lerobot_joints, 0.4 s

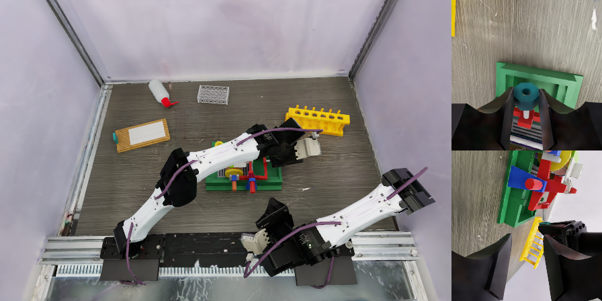R joints 112 54 26 -51 59 -13, 97 -149 123, 75 43 -51, 44 26 86, 40. L joints -63 138 129 -47 -1 26, 277 -202 105, 26 -49 -83, -96 -9 -25, 30. Camera -171 -29 950, 50 2 -87, -1 -100 -3
{"right_j1.pos": 112.3, "right_j2.pos": 54.3, "right_j3.pos": 26.4, "right_j4.pos": -51.3, "right_j5.pos": 59.1, "right_j6.pos": -13.2, "right_grip.pos": 46, "left_j1.pos": -62.8, "left_j2.pos": 138.2, "left_j3.pos": 128.9, "left_j4.pos": -46.9, "left_j5.pos": -0.6, "left_j6.pos": 25.9, "left_grip.pos": 34}

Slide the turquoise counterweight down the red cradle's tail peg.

{"right_j1.pos": 112.3, "right_j2.pos": 54.3, "right_j3.pos": 26.4, "right_j4.pos": -51.3, "right_j5.pos": 59.1, "right_j6.pos": -13.2, "right_grip.pos": 46, "left_j1.pos": -62.7, "left_j2.pos": 138.7, "left_j3.pos": 129.9, "left_j4.pos": -50.1, "left_j5.pos": -2.0, "left_j6.pos": 25.8, "left_grip.pos": 18}
